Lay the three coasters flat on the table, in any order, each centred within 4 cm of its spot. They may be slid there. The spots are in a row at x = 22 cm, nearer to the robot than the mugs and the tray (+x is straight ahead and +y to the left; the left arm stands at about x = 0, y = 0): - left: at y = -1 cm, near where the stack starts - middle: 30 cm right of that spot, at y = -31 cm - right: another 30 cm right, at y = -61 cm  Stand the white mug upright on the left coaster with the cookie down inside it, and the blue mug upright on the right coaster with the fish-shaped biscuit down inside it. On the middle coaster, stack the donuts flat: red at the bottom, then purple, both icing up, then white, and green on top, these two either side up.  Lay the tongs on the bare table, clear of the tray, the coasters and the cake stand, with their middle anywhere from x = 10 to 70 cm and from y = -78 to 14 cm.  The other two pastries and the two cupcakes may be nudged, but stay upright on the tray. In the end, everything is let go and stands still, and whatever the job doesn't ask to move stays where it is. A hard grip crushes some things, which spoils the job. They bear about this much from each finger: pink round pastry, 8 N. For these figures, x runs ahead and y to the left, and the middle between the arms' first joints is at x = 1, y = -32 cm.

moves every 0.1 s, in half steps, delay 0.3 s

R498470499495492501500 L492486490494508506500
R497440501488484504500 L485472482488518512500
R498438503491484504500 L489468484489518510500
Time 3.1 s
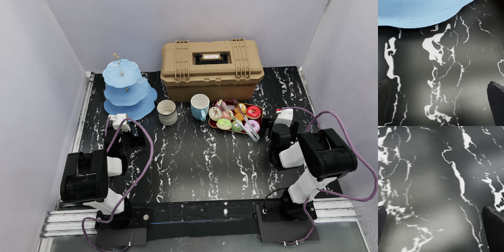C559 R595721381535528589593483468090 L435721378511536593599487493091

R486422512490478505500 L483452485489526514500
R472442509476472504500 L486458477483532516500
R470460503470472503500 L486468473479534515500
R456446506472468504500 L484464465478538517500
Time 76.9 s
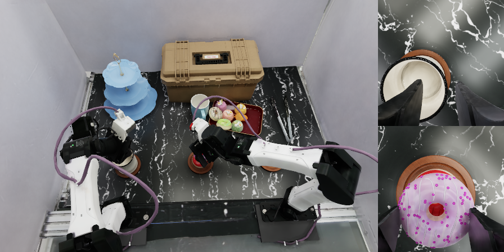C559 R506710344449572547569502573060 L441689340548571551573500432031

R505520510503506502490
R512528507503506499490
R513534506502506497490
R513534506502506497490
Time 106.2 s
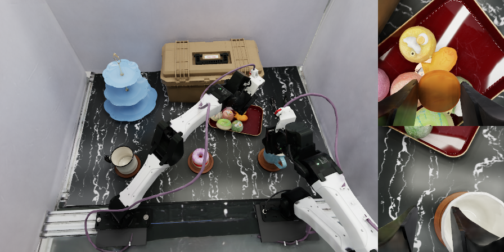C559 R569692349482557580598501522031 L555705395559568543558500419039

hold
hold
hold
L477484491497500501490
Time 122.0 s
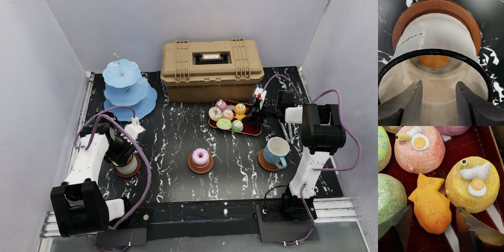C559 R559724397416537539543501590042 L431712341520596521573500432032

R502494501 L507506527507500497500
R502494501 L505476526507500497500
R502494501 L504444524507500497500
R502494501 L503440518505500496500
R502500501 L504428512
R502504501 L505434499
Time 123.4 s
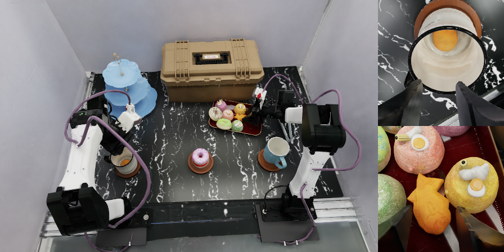C559 R559724398416537539543500591042 L430695344519595525573503432032

R499528497 L508474502
R500530496 L508476502
R500530496 L507482504
R500530496 L507486504
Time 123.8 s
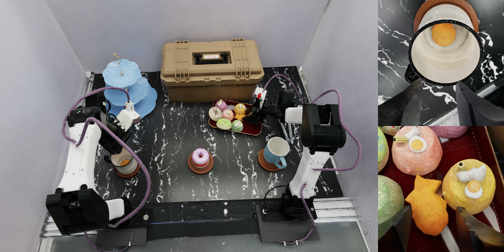C559 R559724398416537540543499591042 L430692343519595524573503432032

R500530496 L507490504
R500530496 L506492506
R500530496 L506490506
R501528494 L506490509
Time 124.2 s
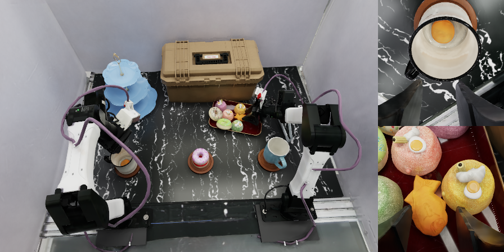C559 R559724398416536540543498590042 L430691343519595524573502432032

R500518496 L506492506
R501518494 L507496504
R503516495 L506500501
R502506497 L504500500
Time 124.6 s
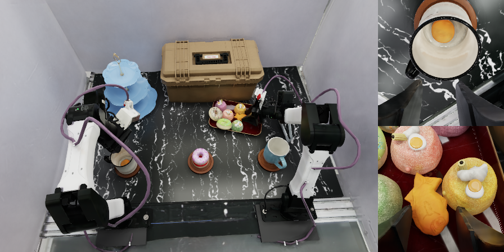C559 R558725398415536539542499591042 L430690344519595524573502432032

R501492503
R501494503
R501494503
R501494503
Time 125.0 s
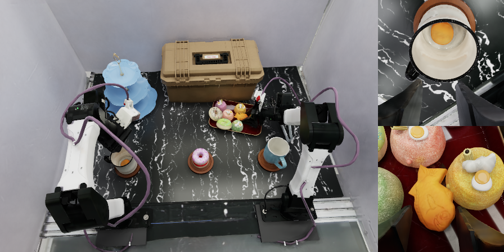C559 R558728397416537539542501591042 L431690344521595524573501431032

R501494503
R501494503
R501494503
R501494503
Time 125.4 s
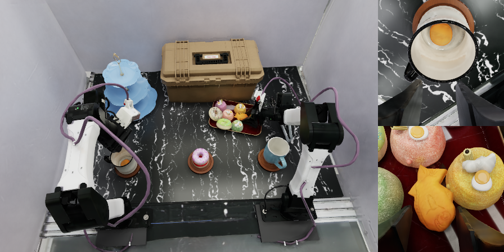C559 R558728397416537539542501591042 L431690344521595524573501432032

R501494503
R501494503
R501494503
R501494503
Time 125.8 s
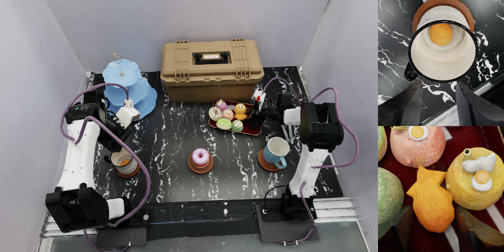C559 R558728397416537539542501591042 L431690344521595524573501432032

R501494503
R501494503
R501494503
R501494503503500499479
R501494503503500499479
R499494502502500501484
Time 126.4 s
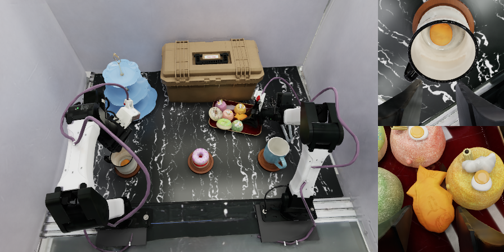C559 R559728397416538539542502591042 L431690344521595524573501432032

R499494502503500502486
R499494502503500502486
R499494502503500502486
R502466501
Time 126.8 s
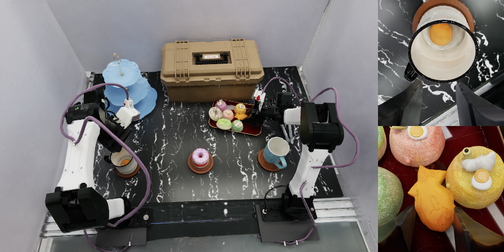C559 R559728397416538539543502590035 L431690344521595524573501432032

R504436498
R507408497
R507394497
R504428498
R504468493493498503490
R503506488489498503490
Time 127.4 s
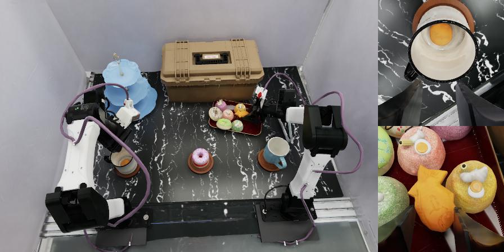C559 R559719397416537540543499590035 L431690344521595524573501432032

R503516488489498503490
R503512495493498503490
R504508498
R503506499
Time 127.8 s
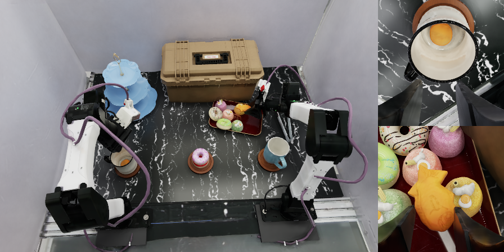C559 R559711397416537540543498590035 L431690344521595524573501432032

R500506500
R496506500
R497508498
R497506498
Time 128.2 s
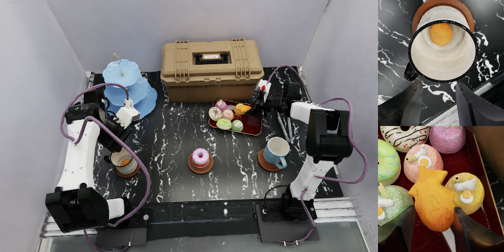C559 R560712397417538540543500590035 L431690344521595524573501432032

R498504499
hold
hold
hold
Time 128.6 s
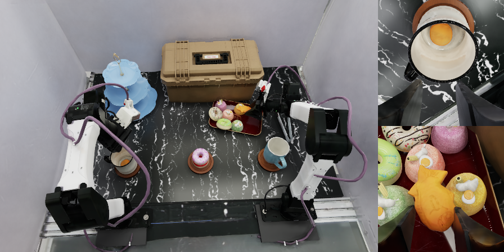C559 R559713397416537539542501591035 L431690344521595524573501432032

R508490479495506490490
R516480458488510481490
R525466436480518471490
R534450420478522466490
R531458425480522467490
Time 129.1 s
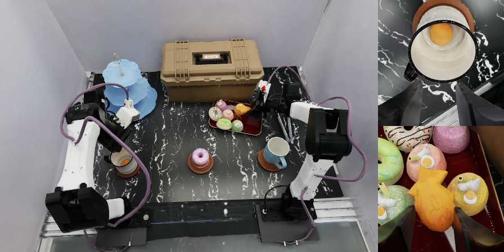C559 R559713396416538538542502591035 L431690344521595524573501432032

R538470413472524465490
R540482403463528461490
R545476391457532455490
R547456388458532454490
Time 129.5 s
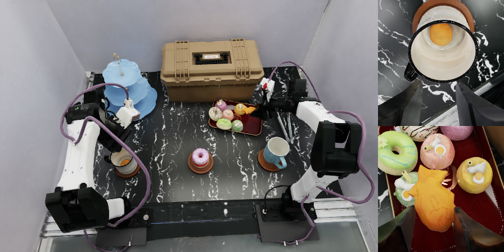C559 R563703388424549542549502587035 L431690344521595524573501432032

R547446388461532453490
R552448387459536452490
R552464382456536453490
R552474382457536455490
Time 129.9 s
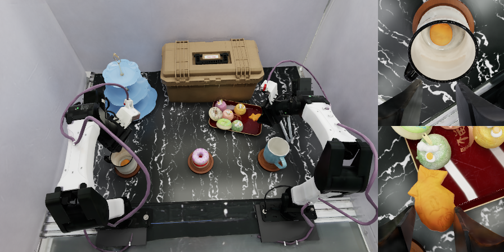C559 R568697376438567541559505581035 L431690344521595524573501432032

R546484401464530462490
R544490408470528465490
R541490420475524468490
R537490427479522469490
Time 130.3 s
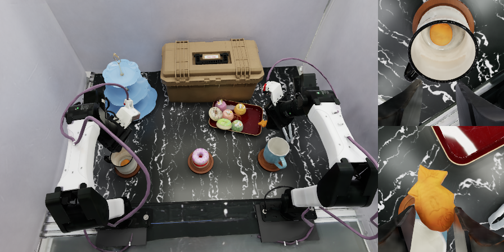C559 R573690363456583535569506572035 L431690344521595524573501432032

R535486437484520472490
R528488449488516477490
R528488458491514480490
R524490463493514481490
